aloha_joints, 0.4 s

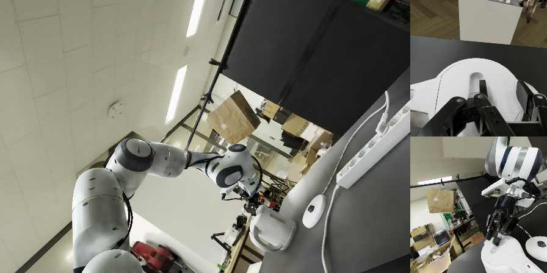R joints 7 41 15 -98 67 133 51, 622 386 176, -1 82 -57, 100 5 5, 42. Camera -61 -564 337, 69 71 17, 46 -24 -85
[0.129, 0.716, 0.259, -1.710, 1.176, 2.329, 0.897, 0.47]

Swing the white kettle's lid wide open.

[0.081, 0.599, 0.358, -1.879, 1.443, 2.512, 0.444, 0.02]
